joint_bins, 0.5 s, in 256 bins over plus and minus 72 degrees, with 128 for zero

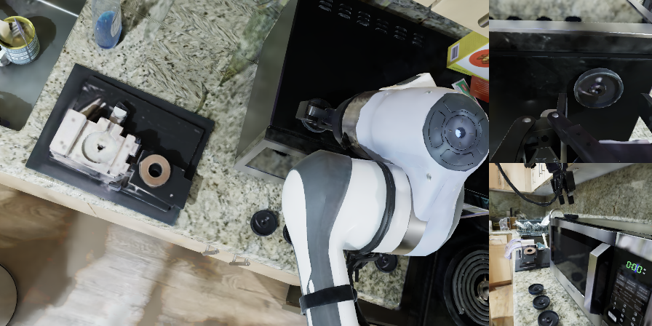R joints -17 4 9 -96 -3 121 10, 667 -108 356, 33 -10 -94, 27 96 0, 72. Camera 452 208 1006, 21 -25 -95, -5 -97 24

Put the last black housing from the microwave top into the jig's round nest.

126 128 130 128 128 128 128 209
